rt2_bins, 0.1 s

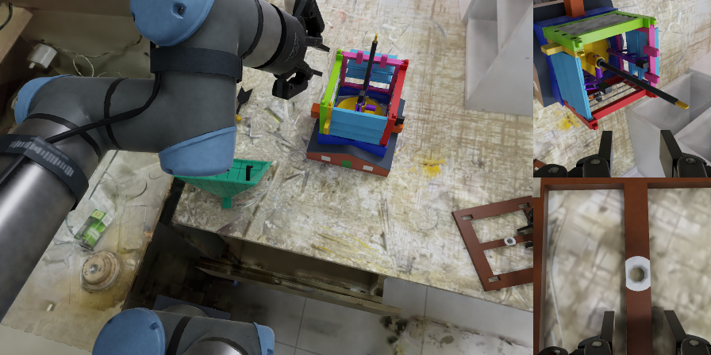R 397 -433 19, -15 34 -93, 92 40 0, 33. L 479 74 443, 52 -33 -78, 79 -15 59, 33. Camera 91 7 885, 36 21 -91, 23 -96 -13

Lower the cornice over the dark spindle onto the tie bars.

0 128 128 128 127 127 128 254 128 128 128 128 128 128 160
